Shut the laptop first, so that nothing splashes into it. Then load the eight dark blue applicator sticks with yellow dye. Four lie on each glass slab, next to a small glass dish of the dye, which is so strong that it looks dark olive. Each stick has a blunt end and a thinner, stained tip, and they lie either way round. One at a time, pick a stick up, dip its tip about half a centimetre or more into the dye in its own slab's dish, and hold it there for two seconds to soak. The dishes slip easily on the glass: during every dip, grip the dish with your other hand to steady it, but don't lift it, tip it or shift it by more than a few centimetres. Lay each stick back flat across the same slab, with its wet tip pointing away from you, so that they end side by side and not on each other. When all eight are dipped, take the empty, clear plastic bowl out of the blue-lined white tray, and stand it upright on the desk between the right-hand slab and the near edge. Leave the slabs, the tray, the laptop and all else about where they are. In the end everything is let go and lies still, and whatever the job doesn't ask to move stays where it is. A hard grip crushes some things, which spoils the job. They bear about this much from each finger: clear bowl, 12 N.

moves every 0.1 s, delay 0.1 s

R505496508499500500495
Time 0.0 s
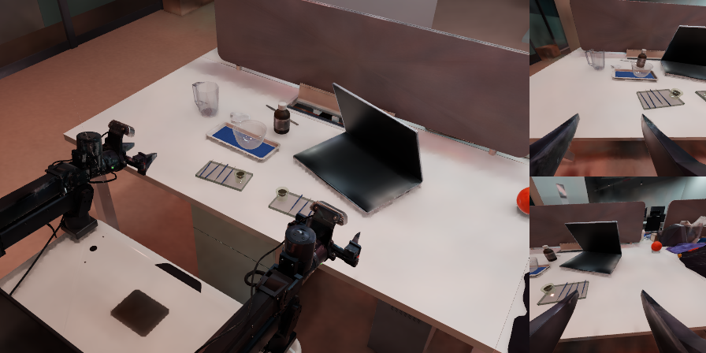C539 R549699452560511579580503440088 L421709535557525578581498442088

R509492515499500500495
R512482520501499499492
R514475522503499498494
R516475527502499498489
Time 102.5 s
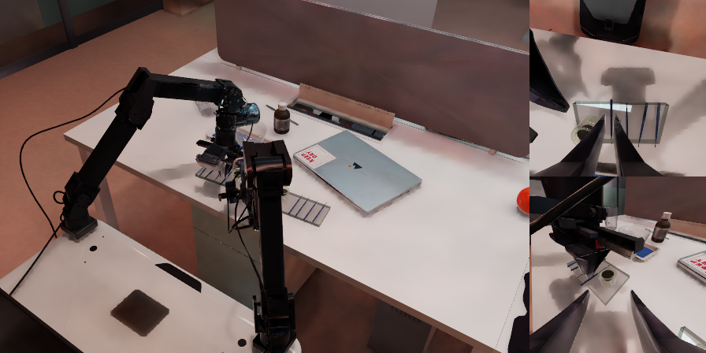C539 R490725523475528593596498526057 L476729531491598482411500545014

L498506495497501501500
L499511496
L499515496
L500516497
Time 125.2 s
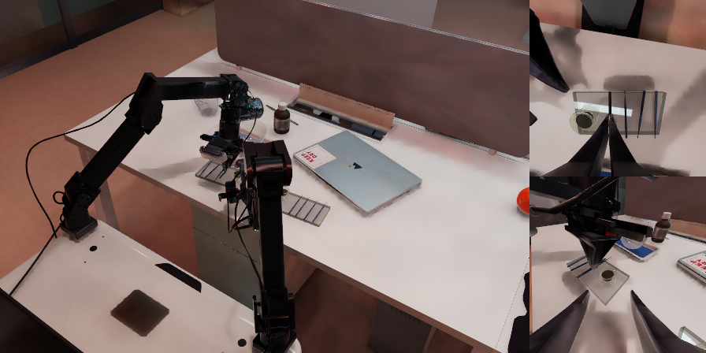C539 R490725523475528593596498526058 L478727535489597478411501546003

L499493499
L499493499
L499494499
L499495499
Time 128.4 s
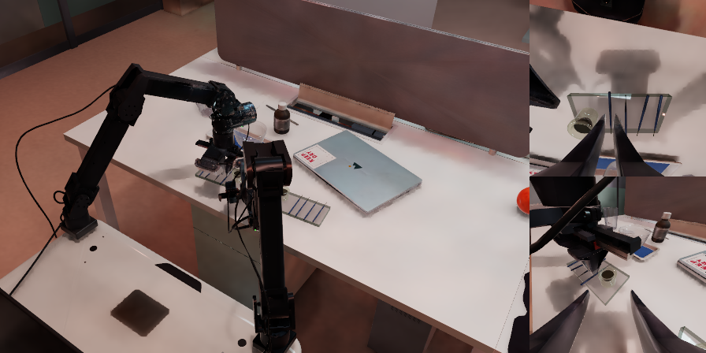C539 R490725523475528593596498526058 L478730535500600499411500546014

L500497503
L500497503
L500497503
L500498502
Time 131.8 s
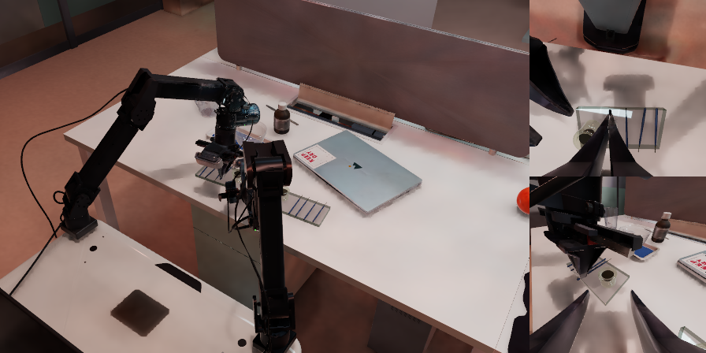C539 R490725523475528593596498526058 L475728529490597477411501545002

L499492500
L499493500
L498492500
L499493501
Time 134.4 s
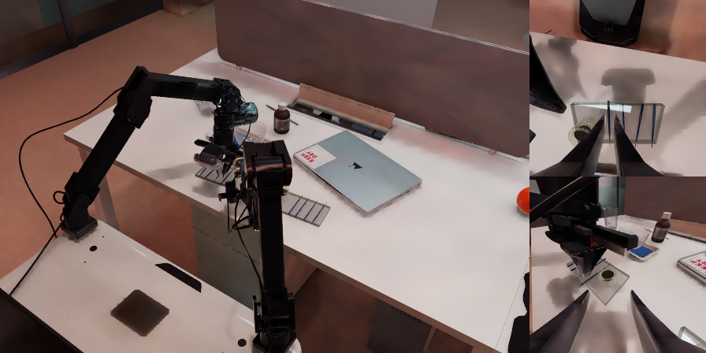C539 R490725523475528593596498526058 L475728532493599485411500545014

L504498507507500496500
L504499507508500496500
L506500508509499495500
L506500508509499494500
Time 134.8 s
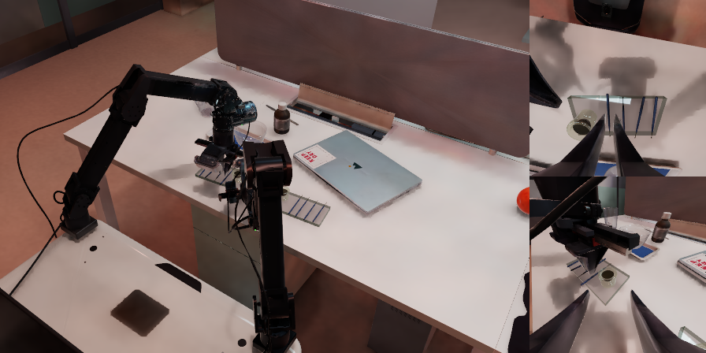C539 R490725523475528593596498526058 L476729534497600494411499546014

L505499506506500495500
L504497504504500497500
L503497502
L502497501
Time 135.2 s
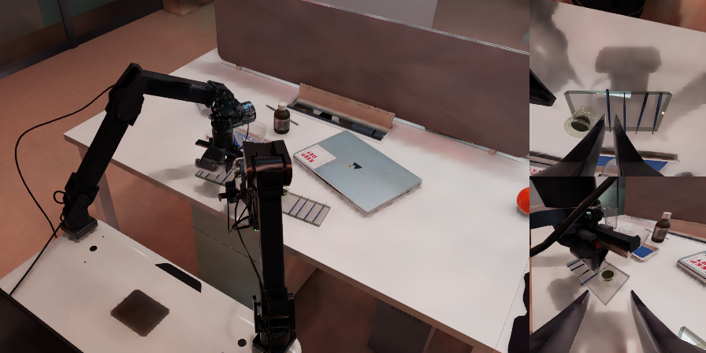C539 R490725523475528593596498526058 L477730536500600501411500545014

L501497500
L501497500
L501497500
hold
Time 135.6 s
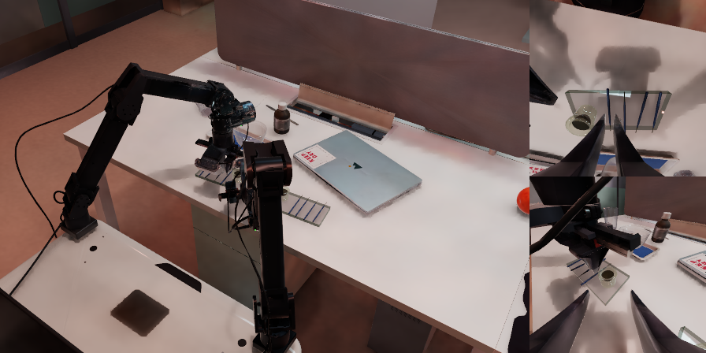C539 R490725523475528593596498526058 L478729535501600501411500546014

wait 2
L497501492492500504500
L494502485485500507500
L491505478481499509500
L489505477480500510500
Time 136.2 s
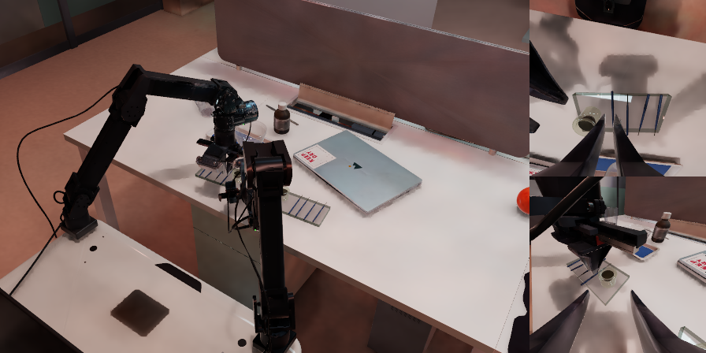C539 R490725523475528593596498526058 L478729533497600492411501545014

L493503485487500507500
L495502492493500503500
L497506497
L499511498
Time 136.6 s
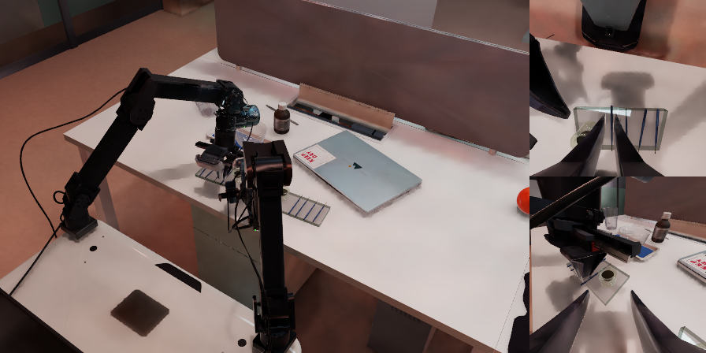C539 R490725523475528593596498526058 L475729529490597480410500544014

L500514498
L500515498
L499511498
L500506498
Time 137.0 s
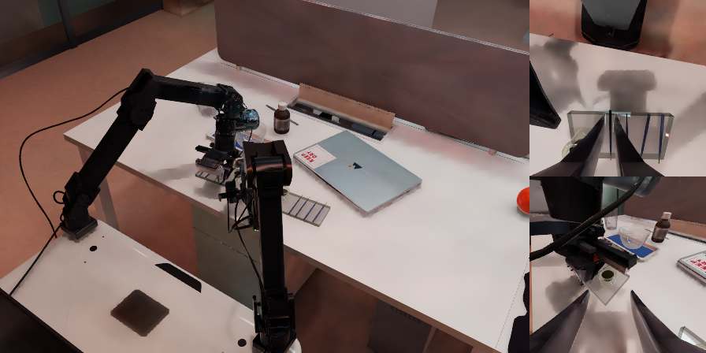C539 R490725523475528593596498526058 L475733529490597480410500544014

L500505498498500501486
L500505498498501501486
L500505498
L500505497
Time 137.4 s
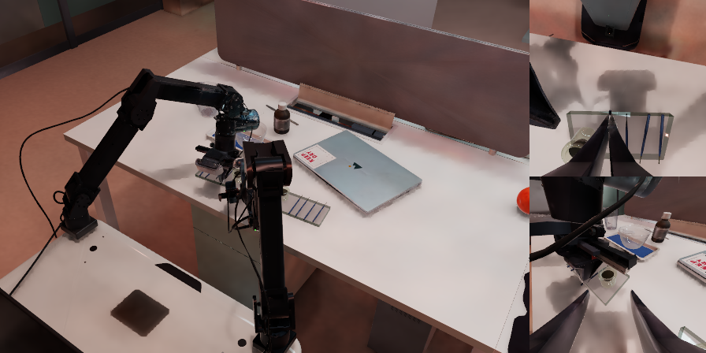C539 R490725523475528593596498526058 L475733529490597479410500544002

L500505497
L500504498
L500504498
L500504497
L500496498
L500487498
L500479498
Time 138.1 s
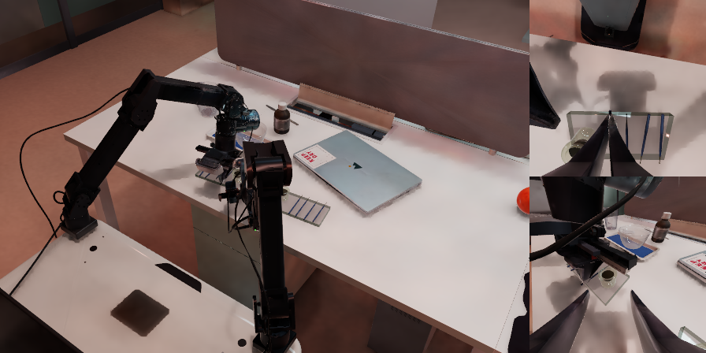C539 R490725523475528593596498526058 L475733529490597478410500544002

L499473498
L498480499
L497488499
L498491500
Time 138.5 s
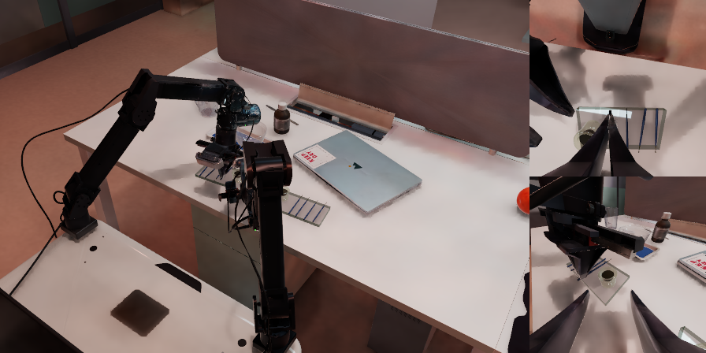C539 R490725523475528593596498526058 L476728529489597477411500545002

L499492500
L499492500
L499492500
L499493500
L499496501
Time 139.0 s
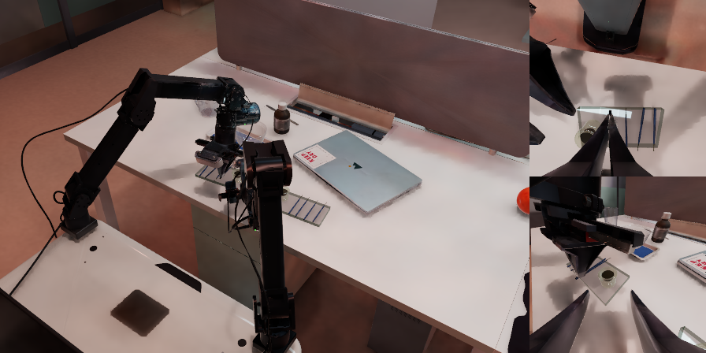C539 R490725523475528593596498526058 L475727528489597477411500545002

hold
hold
hold
L500509502
L499518504
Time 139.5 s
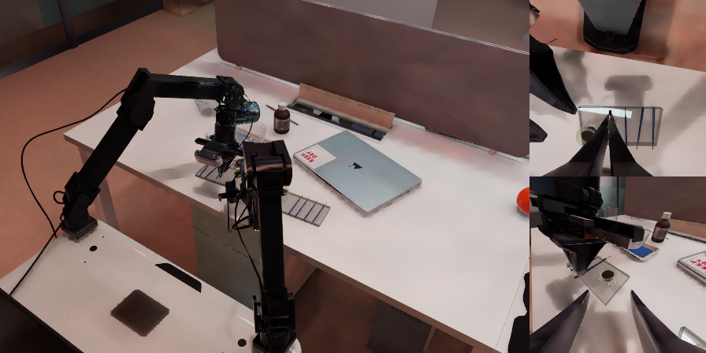C539 R490725523475528593596498526058 L475726528489597477411501545002

L500521504
L500520503
L500514501
L500508501
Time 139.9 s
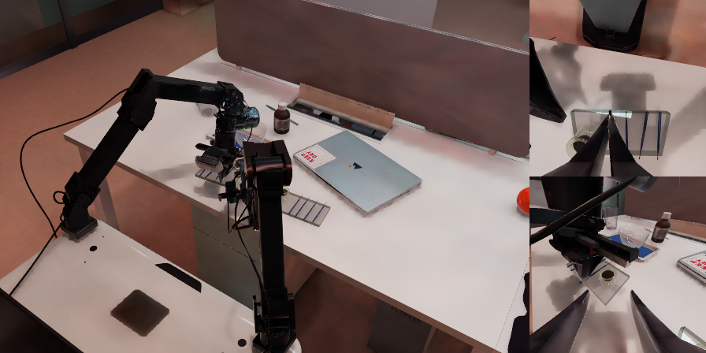C539 R490725523475528593596498526058 L475731529490597478410501544002

L499505501500500500514
L499505500500500500513
L499504500500501500508
L500503500
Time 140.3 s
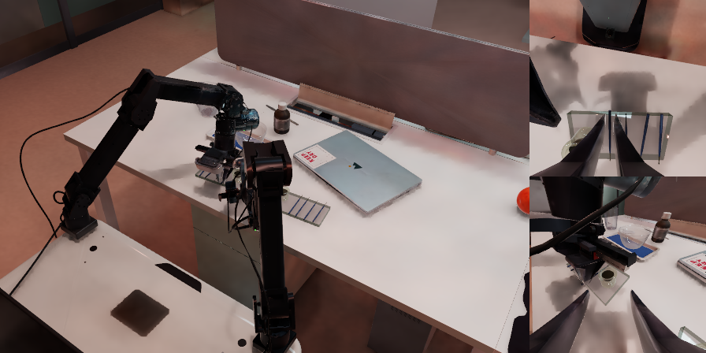C539 R490725523475528593596498526058 L475733529490597478410501544014

L500502501
hold
L499492500
L500483500
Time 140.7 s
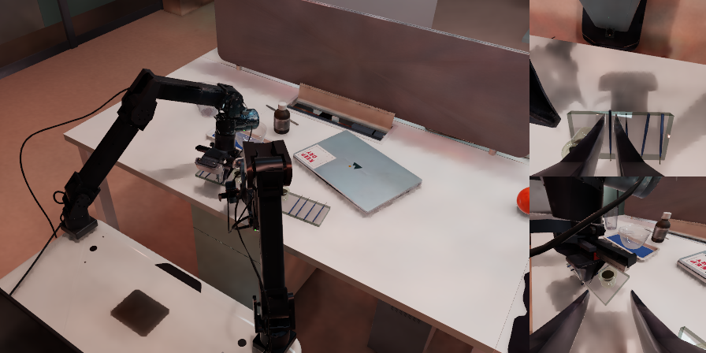C539 R490725523475528593596498526058 L475732529490597478411501545014

L502484505506500498500
L503489509510500496500
L505494510512500495500
L505497507508499496500
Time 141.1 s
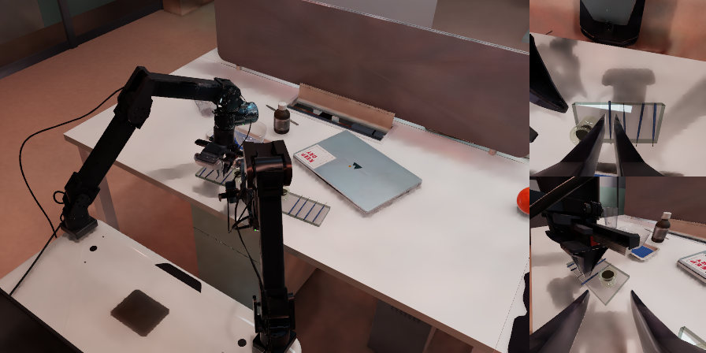C539 R490725523475528593596498526058 L476728531493599485411500546014

L505499507507499496500
L504501508508499496500
L505501508509500495500
L507501508509500495500
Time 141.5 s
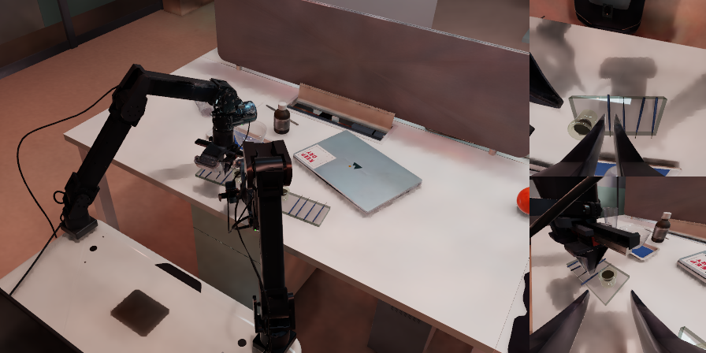C539 R490725523475528593596498526058 L476729534497600494411500545014

L506500507507500496500
L504499504504499498500
L502497502
L501497500
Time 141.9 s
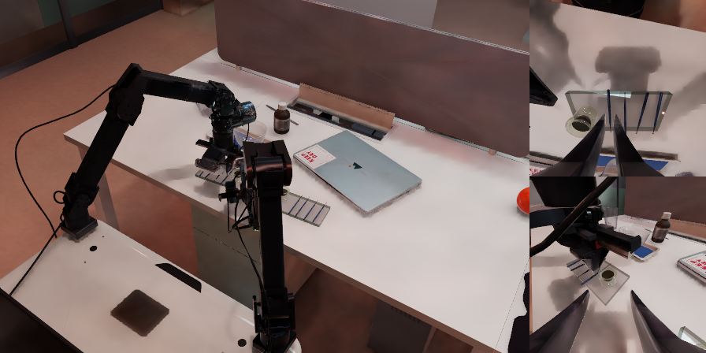C539 R490725523475528593596498526058 L478730535500600500411500546014

L501497500
L501498501
L501499501
hold
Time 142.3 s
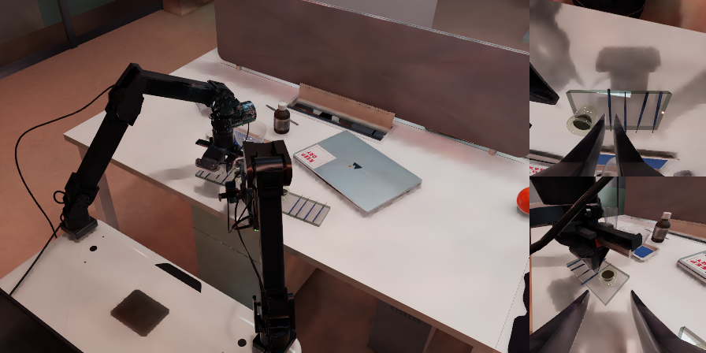C539 R490725523475528593596498526058 L478729535500600501411500545014

hold
L497500493493500503500
L494501485486500507500
L491504479481501509500
L489506478480501510500
L492504486487500506500
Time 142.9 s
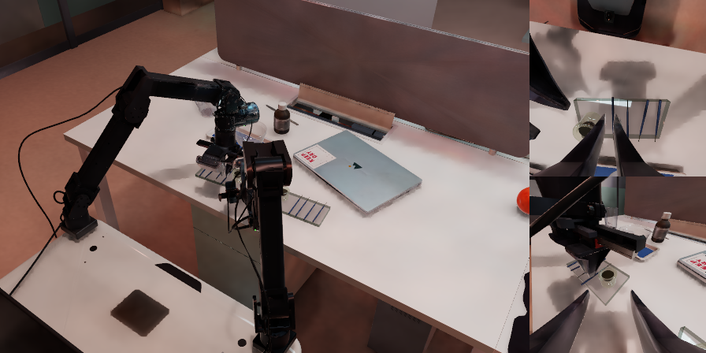C539 R490725523475528593596498526058 L477729531494599487411500545014

L495502492493500503500
L498506496497500501500
L499511496
L499515497
